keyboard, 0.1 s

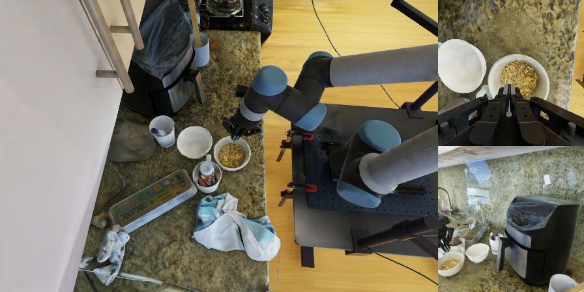R 55 800 448, -24 97 1, 97 24 -7, 1. Camera 949, 0 89 46, 100 0 0

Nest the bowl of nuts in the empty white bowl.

> d1 f1 z37
